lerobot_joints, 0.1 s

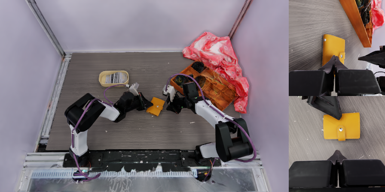R joints 14 79 40 -19 -38 -37, 265 -148 68, 26 70 -66, 90 -42 -9, 0. L joints -42 114 43 47 11 -52, 312 -54 37, 54 -75 -38, -25 -58 78, 0. Camera -158 -29 966, 49 1 -87, -1 -100 -2
{"right_j1.pos": 13.9, "right_j2.pos": 78.9, "right_j3.pos": 40.5, "right_j4.pos": -18.5, "right_j5.pos": -38.2, "right_j6.pos": -36.9, "right_grip.pos": 0, "left_j1.pos": -41.8, "left_j2.pos": 113.7, "left_j3.pos": 43.2, "left_j4.pos": 47.4, "left_j5.pos": 11.2, "left_j6.pos": -51.9, "left_grip.pos": 0}

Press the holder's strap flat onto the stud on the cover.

{"right_j1.pos": 13.0, "right_j2.pos": 75.2, "right_j3.pos": 42.2, "right_j4.pos": -17.7, "right_j5.pos": -40.6, "right_j6.pos": -37.8, "right_grip.pos": 0, "left_j1.pos": -41.6, "left_j2.pos": 114.0, "left_j3.pos": 43.3, "left_j4.pos": 45.0, "left_j5.pos": 11.1, "left_j6.pos": -51.3, "left_grip.pos": 0}
